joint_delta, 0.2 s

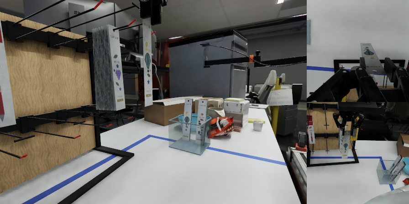R joints 15 -32 4 -137 1 106 13, 365 130 394, 0 1 -100, -9 100 1, 33. Camera 191 398 267, 54 -83 -13, -84 -54 -2

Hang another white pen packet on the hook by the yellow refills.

R499531501525498505500467
